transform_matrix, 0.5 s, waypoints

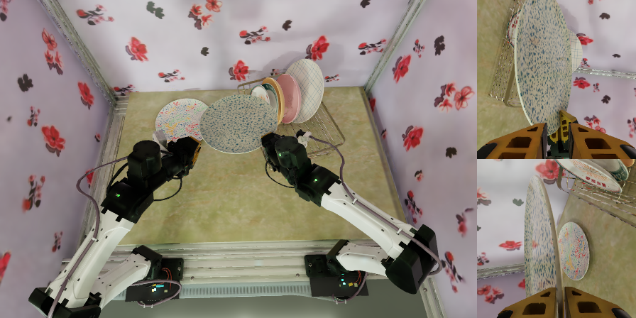R 332 -77 275, 85 33 -41, -32 -30 -90, 4. L 281 123 332, 74 -57 -35, 26 -24 93, 16. Camera -109 6 982, 47 0 -88, -2 -100 -2
right matrix: 0.418 -0.319 0.851 0.332 -0.896 -0.299 0.329 -0.077 0.149 -0.900 -0.410 0.275; gripper: 0.004
left matrix: 0.617 0.262 0.742 0.281 0.787 -0.240 -0.569 0.123 0.029 0.935 -0.354 0.332; gripper: 0.016

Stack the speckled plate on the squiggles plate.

right matrix: 0.378 -0.248 0.892 0.329 -0.919 -0.216 0.329 -0.085 0.111 -0.944 -0.309 0.302; gripper: 0.000
